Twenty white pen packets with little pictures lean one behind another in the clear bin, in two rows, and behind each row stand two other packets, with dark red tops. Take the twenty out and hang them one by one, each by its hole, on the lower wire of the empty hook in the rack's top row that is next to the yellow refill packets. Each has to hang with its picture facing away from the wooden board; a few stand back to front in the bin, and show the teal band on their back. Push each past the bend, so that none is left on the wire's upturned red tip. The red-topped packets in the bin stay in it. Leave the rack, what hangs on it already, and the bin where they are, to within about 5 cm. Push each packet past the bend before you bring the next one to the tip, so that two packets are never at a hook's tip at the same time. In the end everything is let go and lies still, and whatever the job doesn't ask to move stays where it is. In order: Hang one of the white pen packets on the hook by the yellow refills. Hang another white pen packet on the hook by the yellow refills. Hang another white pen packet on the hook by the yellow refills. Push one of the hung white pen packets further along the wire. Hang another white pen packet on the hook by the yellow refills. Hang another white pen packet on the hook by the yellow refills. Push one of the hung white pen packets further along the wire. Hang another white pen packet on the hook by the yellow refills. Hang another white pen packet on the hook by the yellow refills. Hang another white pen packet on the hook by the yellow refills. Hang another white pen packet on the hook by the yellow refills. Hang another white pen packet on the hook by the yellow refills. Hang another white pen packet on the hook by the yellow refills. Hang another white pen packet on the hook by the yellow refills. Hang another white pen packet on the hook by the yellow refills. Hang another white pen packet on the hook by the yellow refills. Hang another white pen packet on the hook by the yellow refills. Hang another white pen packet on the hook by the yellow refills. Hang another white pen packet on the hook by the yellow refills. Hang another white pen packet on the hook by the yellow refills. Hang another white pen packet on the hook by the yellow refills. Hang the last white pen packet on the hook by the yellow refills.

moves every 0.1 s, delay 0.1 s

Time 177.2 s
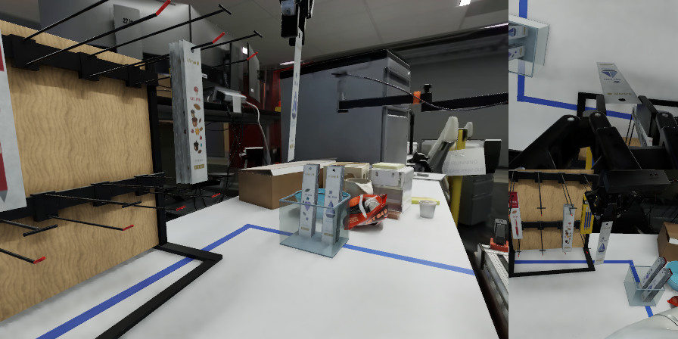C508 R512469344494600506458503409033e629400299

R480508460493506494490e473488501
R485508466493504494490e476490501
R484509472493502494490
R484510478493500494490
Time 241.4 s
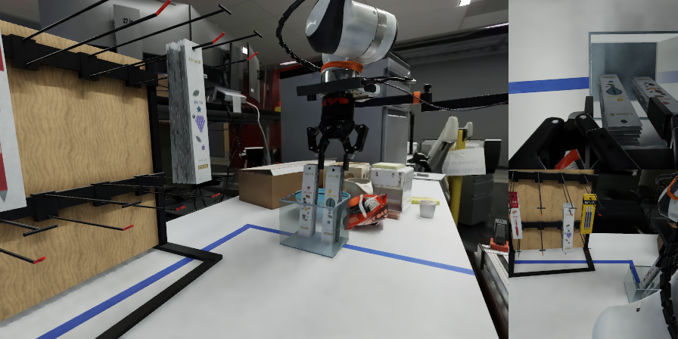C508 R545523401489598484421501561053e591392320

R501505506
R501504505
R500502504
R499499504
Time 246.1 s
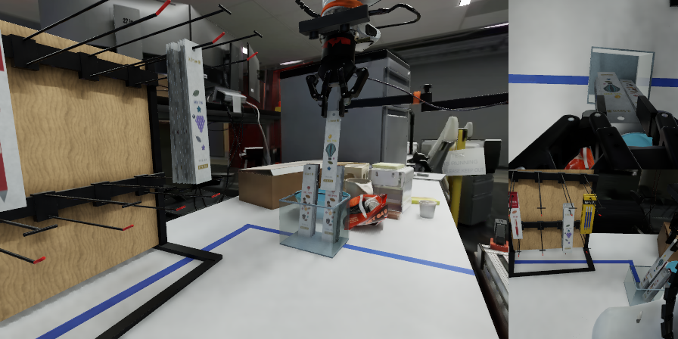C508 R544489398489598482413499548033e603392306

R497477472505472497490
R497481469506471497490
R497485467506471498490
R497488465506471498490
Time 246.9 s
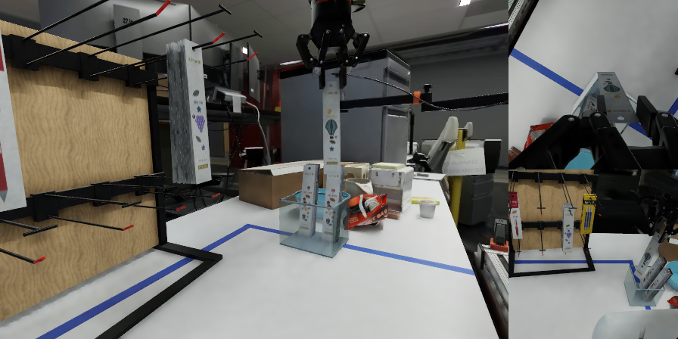C508 R537478376499599485400499497033e614395296

R490493467507471500490
R489493468507471500490
R487494469507471500490
R486494470507471500490
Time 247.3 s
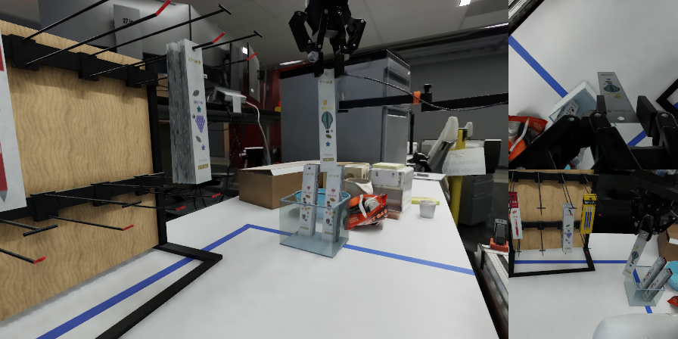C508 R532475365501599488405498469033e620397293

R484495472507472500490
R482495473507472500490
R481495474507472501490
R480496474506471501490
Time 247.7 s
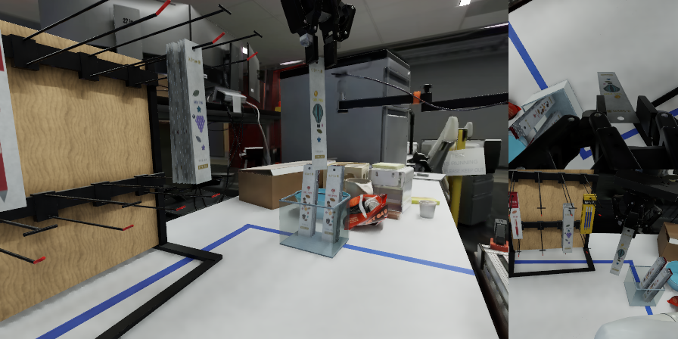C508 R526474356502600492415498448033e623398294

R479496474506471502490
R478496474506471502490
R476496474506472503490
R473497475505472504490
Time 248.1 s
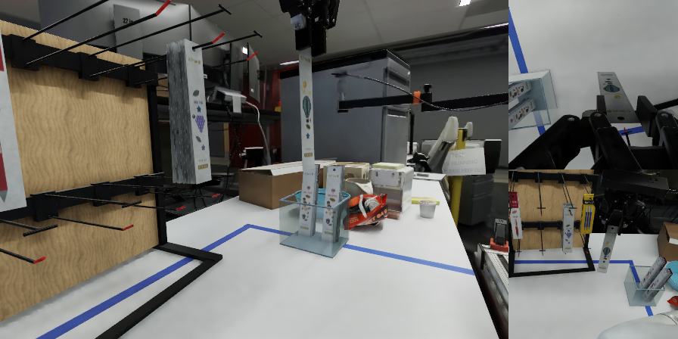C508 R519472344503600495435498424033e626399296

R470497473505477504490
R467498473504483504490
R467498474503489503490
R473499484503493502490
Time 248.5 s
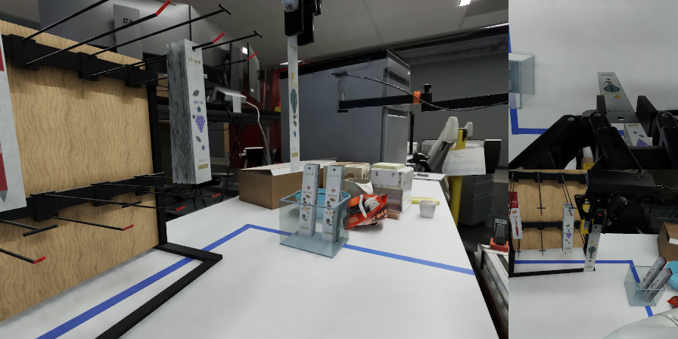C508 R513471334501600498450499413033e626399298

R471500492502496502490
R469501497502498502490
R468501498
R469501498
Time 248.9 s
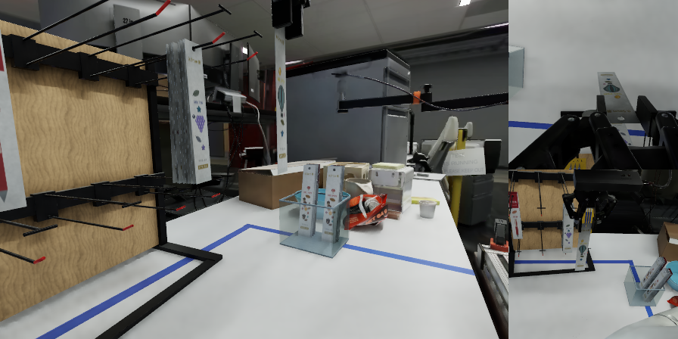C508 R509471331501600499453500412033e624397299

R471501498
R473501498
R474501499
R475501499
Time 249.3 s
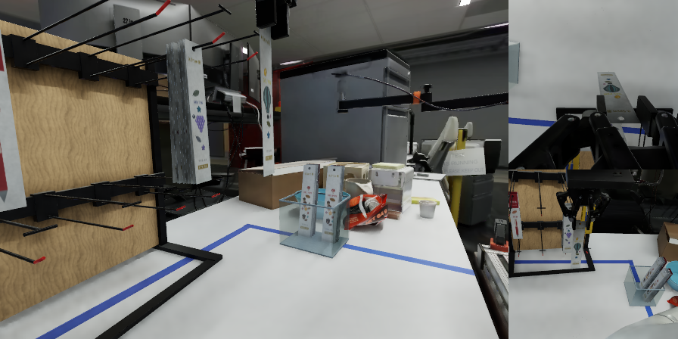C508 R505472329501600499454500411033e620396300

R475500499
R477500499
R480500500
R483501501
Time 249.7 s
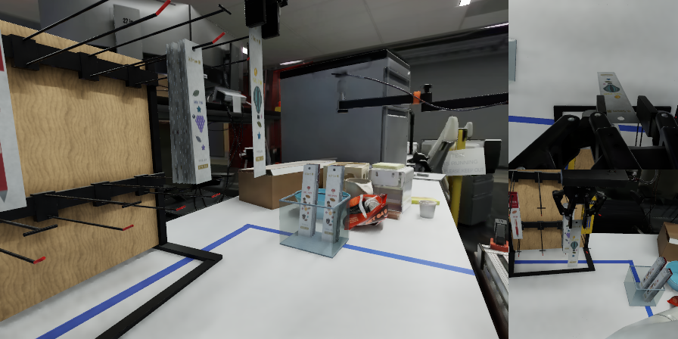C508 R502472329502600499454500411033e618395300

R484501502
R485500502
R488500502
R492501502
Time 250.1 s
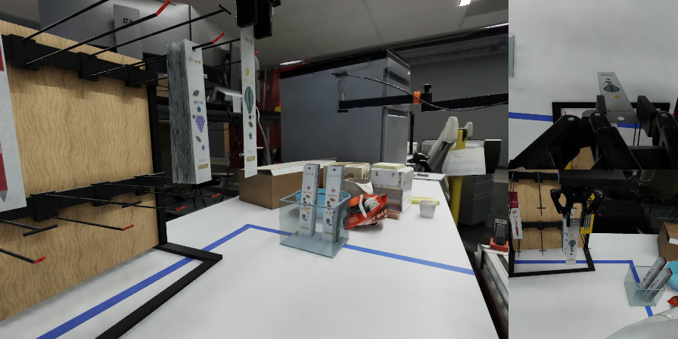C508 R500472329500600500454500411033e616395301

R496501502
R499500502
R501499502
R502499502
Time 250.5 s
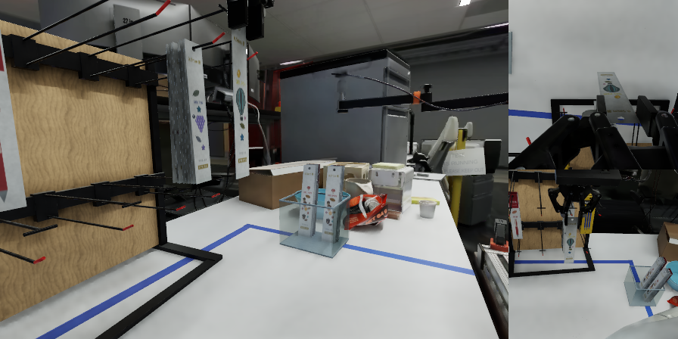C508 R498472329500600500453500411033e615394301

R502499501
R502500500
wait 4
R502500500
R502500500
hold
hold
hold
R502501500
R502501500
R502501500
R502501500
R499501501
R495502503
R492501505
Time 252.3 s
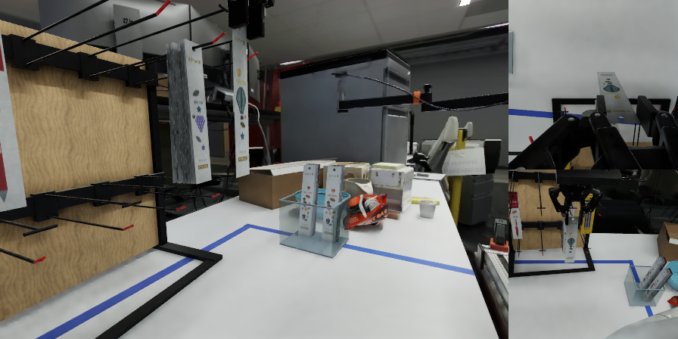C508 R498472329500600500453500412033e615394300

R489501506
R489501505
R486501506
R483500507
R483499507
